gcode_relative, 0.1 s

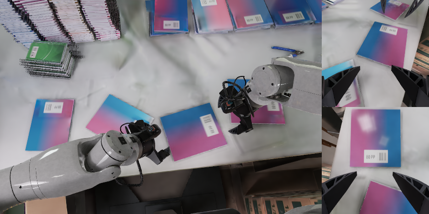R 339 -248 54, -6 28 -96, 98 19 0, 89. L 292 -6 52, 30 -49 -82, -86 -52 0, 90. Camera 109 8 815, 36 -4 -93, -12 -99 0

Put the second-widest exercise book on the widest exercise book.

T1 G91 G1 X0.0 Y0.0 Z0.0 A0.0 B0.0 C0.0 S85.2
T2 G91 G1 X-0.2 Y-0.3 Z-0.5 A0.0 B0.0 C0.0 S85.8
